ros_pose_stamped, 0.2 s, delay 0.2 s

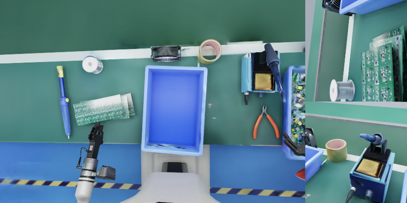R 227 -411 169, 73 32 -60, 38 -92 -2, 62. L 230 316 74, 86 -5 -50, -50 -10 -86, 25. Camera 355 -11 865, -2 12 -99, -2 -99 -12
right_pose: {position: {x: 0.2268, y: -0.4109, z: 0.1694}, orientation: {x: -0.878, y: -0.171, z: -0.437, w: 0.096}}
right_gripper: {position: 0.0620}
left_pose: {position: {x: 0.2303, y: 0.3161, z: 0.0740}, orientation: {x: -0.633, y: 0.591, z: -0.384, w: 0.320}}
left_gripper: {position: 0.0248}

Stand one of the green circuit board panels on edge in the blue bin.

left_pose: {position: {x: 0.2495, y: 0.3179, z: 0.0618}, orientation: {x: -0.632, y: 0.593, z: -0.382, w: 0.320}}
left_gripper: {position: 0.0246}
